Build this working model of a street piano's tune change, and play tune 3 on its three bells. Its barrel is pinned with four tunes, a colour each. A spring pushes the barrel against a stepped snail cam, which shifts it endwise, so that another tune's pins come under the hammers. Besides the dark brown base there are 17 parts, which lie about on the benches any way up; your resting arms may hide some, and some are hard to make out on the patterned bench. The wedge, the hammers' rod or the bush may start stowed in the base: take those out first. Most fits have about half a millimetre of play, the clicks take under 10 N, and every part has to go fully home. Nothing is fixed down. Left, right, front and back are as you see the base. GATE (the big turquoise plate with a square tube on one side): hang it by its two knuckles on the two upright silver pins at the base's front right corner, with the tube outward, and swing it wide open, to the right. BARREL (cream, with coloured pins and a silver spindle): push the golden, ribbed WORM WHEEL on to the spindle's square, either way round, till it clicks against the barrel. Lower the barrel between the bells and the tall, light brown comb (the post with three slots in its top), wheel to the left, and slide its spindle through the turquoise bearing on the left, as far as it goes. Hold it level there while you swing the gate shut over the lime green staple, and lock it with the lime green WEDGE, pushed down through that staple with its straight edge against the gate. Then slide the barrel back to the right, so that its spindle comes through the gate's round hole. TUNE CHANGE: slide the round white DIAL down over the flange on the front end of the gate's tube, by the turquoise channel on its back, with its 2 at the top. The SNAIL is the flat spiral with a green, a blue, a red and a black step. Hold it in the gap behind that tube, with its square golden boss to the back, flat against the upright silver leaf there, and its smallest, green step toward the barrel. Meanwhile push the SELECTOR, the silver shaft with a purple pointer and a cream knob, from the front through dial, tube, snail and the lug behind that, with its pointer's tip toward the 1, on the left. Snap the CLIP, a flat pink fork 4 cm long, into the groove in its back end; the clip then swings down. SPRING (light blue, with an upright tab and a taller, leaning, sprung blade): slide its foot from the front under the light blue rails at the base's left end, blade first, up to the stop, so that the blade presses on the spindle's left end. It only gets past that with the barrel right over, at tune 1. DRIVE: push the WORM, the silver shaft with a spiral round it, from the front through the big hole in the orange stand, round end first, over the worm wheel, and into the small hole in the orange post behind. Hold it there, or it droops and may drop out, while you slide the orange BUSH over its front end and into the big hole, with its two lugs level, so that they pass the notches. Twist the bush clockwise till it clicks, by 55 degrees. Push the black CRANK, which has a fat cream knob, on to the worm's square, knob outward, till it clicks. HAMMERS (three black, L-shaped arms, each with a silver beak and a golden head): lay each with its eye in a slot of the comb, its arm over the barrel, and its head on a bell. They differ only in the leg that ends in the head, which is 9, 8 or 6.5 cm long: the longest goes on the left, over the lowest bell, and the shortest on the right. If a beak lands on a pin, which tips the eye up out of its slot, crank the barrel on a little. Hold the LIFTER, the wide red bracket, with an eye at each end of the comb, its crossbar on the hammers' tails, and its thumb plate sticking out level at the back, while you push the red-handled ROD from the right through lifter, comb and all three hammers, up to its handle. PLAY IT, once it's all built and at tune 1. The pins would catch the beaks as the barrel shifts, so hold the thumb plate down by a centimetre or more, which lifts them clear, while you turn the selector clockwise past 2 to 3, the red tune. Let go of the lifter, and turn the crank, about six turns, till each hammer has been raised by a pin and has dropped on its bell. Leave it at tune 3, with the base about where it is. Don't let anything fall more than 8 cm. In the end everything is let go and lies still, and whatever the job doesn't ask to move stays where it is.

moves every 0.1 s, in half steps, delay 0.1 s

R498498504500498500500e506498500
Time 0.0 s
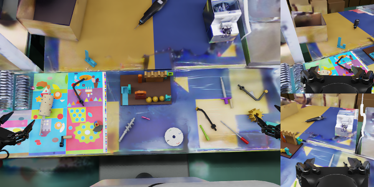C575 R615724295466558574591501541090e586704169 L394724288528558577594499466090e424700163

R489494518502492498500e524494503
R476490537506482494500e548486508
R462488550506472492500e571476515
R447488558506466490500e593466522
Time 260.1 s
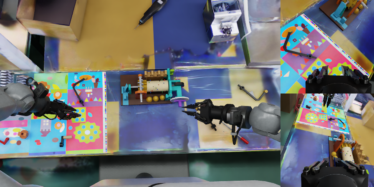C575 R541740298429567522497466594015e645626234 L432760295546589503564469429037e385613262

L439508471501522512500e496492490
L437508471501522512500e495494488
L433508469501522512500
L439506473501520512500
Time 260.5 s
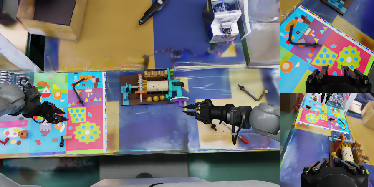C575 R541740298429567522497466594015e645626234 L419761291538592499553477418037e384611261

L437506471501520512500
L431508471503524512500
L437508471503520512500
L437506471501520514500
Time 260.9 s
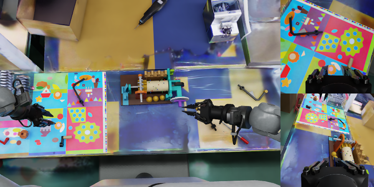C575 R541740298429567522497466594015e645626234 L406763288530595498540485410037e385609260

L433506469501524514500
L439508473501522512500
L437508473501520512500
L431506471503522514500e494496490
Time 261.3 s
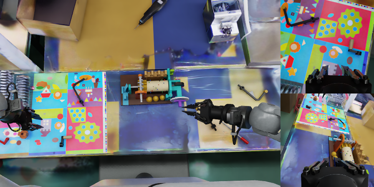C575 R541740298429567522497466594015e645626234 L393764284521598497526491404037e385607260

L435506471503520512500e495496488
L439506471501520512500
L435506473501522514500
L439504473501520512500
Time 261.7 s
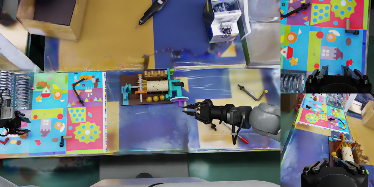C575 R541740298429567522497466594015e645626234 L380765281512599498510497401037e385606259

L463504478500510508500
L469504483500508506500
L469504483502512506500
L467504478500510506500
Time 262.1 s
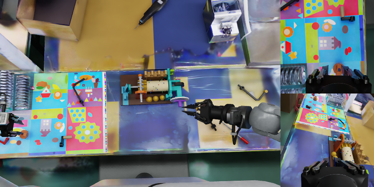C575 R541740298429567522497466594015e645626234 L372765279507600500500500400037e385606259

L475504481500506506500
L479502485500506506500
L483502483498506504500
L487502485
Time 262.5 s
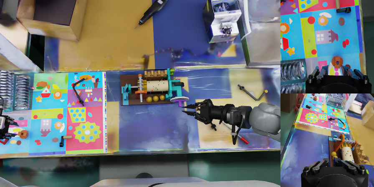C575 R541740298429567522497466594015e645626234 L367766277504600501495501400037e384606258

L487504487498502504500
L487504485500504504500
L487504483498504504500
L489504481498502504500
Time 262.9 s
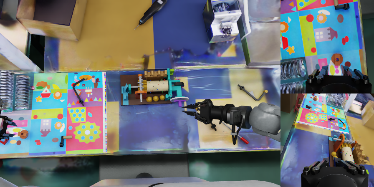C575 R541740298429567522497466594015e645626234 L365766277503600502492502400037e384606258

L493502488
L495502486
L499502488
L499502488
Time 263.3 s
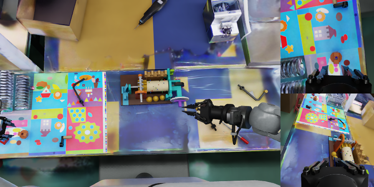C575 R541740298429567522497466594015e645626234 L364766276502600502491502400037e384606258

L499502488
L499502488
L498502492
L498502496
L500500496
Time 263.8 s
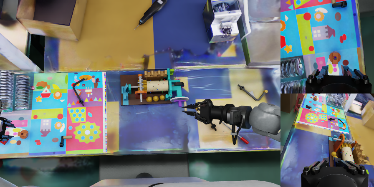C575 R541740298429567522497466594015e645626234 L364766275502600501491502400037e384606258

hold
hold
hold
hold
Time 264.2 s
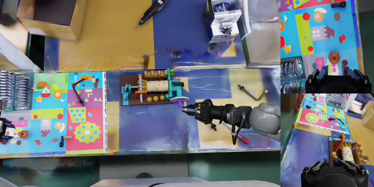C575 R541740298429567522497466594015e645626234 L364766275502600501491501400037e384607258

L500524500500502500500
L500542500
L502542498498500498500
L500534502
L500528504
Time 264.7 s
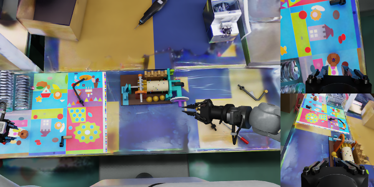C575 R541740298429567522497466594015e645626234 L364773274502600500490500400037e383612260

L502524502
L502518502
L500514502
L500512502
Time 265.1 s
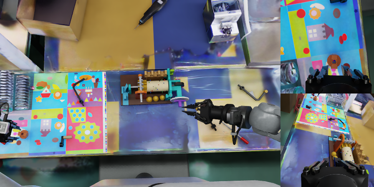C575 R541740298429567522497466594015e645626234 L364777274502600500490500400037e383617261

L500510502
L500510502
L500512502
L500512502
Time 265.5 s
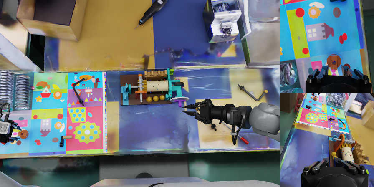C575 R541740298429567522497466594015e645626234 L364779274502600500490500400037e382618261

L500506502
L500502502502500498463
L500502502502500498463
L500500502500500500476
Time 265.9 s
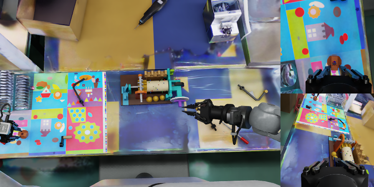C575 R541740298429567522497466594015e645626234 L365780275503600500490500401021e382620261

L500500502500500500483
L502500502500500500483
L502502500500500500483
L502500500
L500500500
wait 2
R470500501500500498521 L502476500
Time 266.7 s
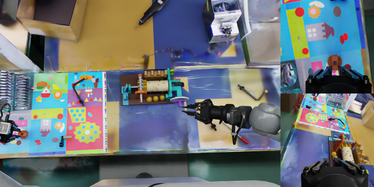C575 R541740298429567522497466594015e645626235 L364780275503600500490500401018e382619261

R440500499502502498521 L502452500
R439500485500496500515 L500454502
R441504481496496500500 L518452503500500498490
R438504493 L534444504502500496490
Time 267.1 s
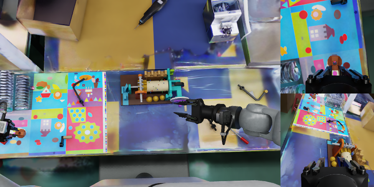C575 R532740299430567524499465594036e641624245 L365773275503600500490500400018e383612259

R437500487 L536446508
R465502486 L542454504502500494490
R488502491 L554456506500500494490
L560454507500500494490
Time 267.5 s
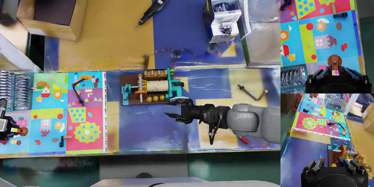C575 R523740298430567523498465594036e637623255 L373762276506600502490502401018e385602257

L538470506e507472486
L536472502502500496490e505474484
L550464506502500494490
L562456511502500494490
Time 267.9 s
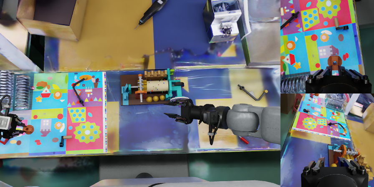C575 R523740298430567523498466594036e637623255 L382756278509600503490504401018e388596255

L538472506
L542480504502502496490
L556478507502500496490
L570472511502500494490
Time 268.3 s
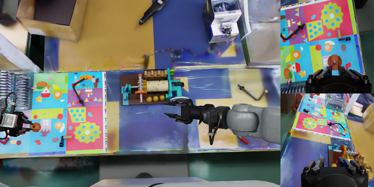C575 R523740298430567523498466594036e637623255 L392750279512599504490505401018e390590254

L546482506
L546490508
L560492511502500496490
L578490512502502494490e502498500
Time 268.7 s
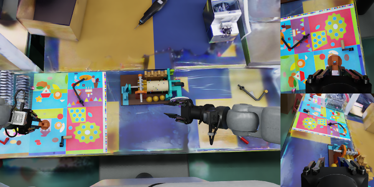C575 R523740298430567523498466594036e637623255 L403747282514599506491507401018e392587254

L548494504
L552496506500502496490
L562500509502500496490
L576500509
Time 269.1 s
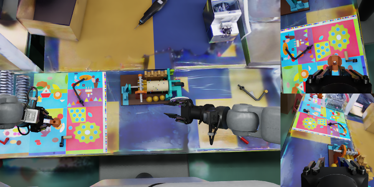C575 R523740298430567523498466594036e637623255 L414746284516598507491508401018e393587255

L548500502
L550498506500502496490
L562500509500500494490
L576500511502502492490
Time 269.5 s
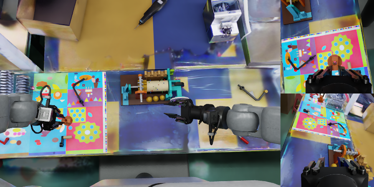C575 R523740298430567523498466594036e637623255 L426746286519598507491509401018e394589258

L546500504
L548500504500502496490
L562500509502500496490
L576498509502502494490
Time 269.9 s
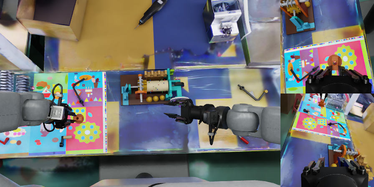C575 R523740298430567523498466594036e637623255 L437746288522597509491511401018e395591262

L548500502e498514510
L548500506502500494490e494518508
L562500509502500490490
L576498509502502490490
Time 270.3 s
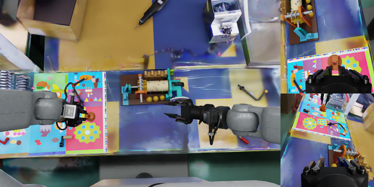C575 R523740298430567523498466594036e637623255 L449746290526596510491513401018e396594265

L546500506502500494490
L548500504502502492490
L562500507505500488490
L574498511505500488490
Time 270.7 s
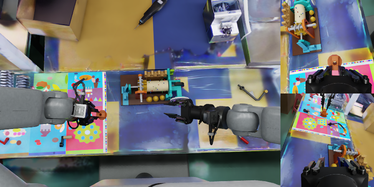C575 R523740298430567523498466594036e637623255 L460746292532594513492516402018e397598269

L546500502502500492490
L546500506504502490490
L562502509505502486490
L574502511505500484490
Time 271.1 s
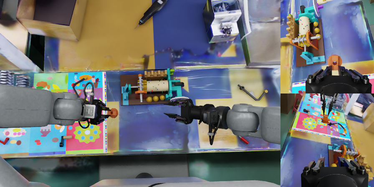C575 R523740298430567523498466594036e637623255 L472746293539591515493520402018e398602272

L546502508502500490490
L546504506505502488490
L561506513507500484490e499542516
L572508509505500482490
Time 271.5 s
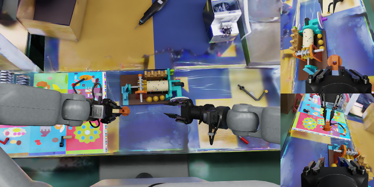C575 R523740298430567523498466594036e637623255 L484747295547586518495524403018e399608276

L544504508505500488490
L544506508505500488490
L561510513507500482490
L566512511507502482490
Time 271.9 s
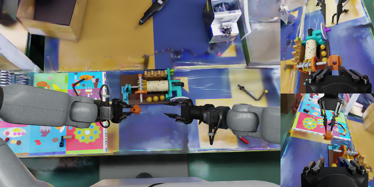C575 R523740298430567523498466594036e637623255 L495748297556580522498528404018e400616280

L542510508505500488490
L536508508504500490490
L536508508504500490490
L534506506504500490490
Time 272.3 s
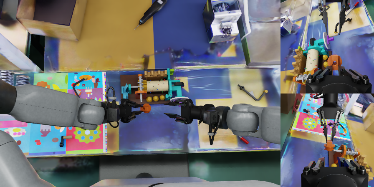C575 R523740298430567523498466594036e637623255 L505750299563573525501531405018e403624283

L526504505502500492490
L522504505502502492490
L518502507502502494490
L514504505502500496490
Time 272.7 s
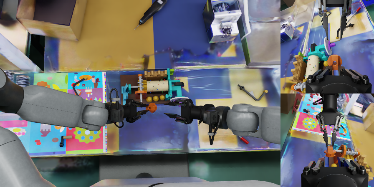C575 R523740298430567523498466594036e637623255 L510751300568569526502533406018e405628285

L514500503
L510502500502500496490
L510500504
L510502502
